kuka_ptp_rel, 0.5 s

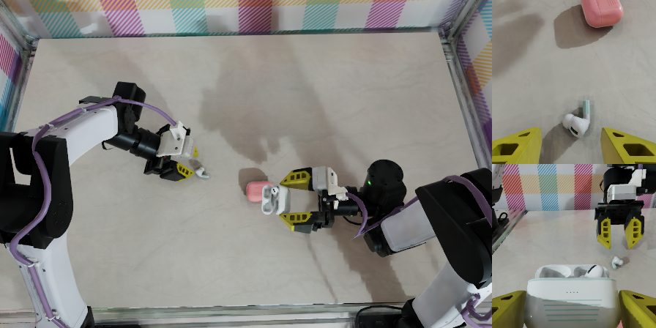R joints 15 105 19 75 -70 -9, 243 -79 107, 9 99 -7, 100 -9 0, 60. L joints -9 122 80 -47 49 91, 361 116 40, -11 -75 -65, -98 18 -3, 39. Camera -6 2 812, 42 -1 -91, -3 -100 -1

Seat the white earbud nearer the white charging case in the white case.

R: GRIP(19.0)
L: PTP_REL {A1 -0.67, A2 0.42, A3 -1.14, A4 2.61, A5 0.09, A6 -1.33}
L: GRIP(40.2)
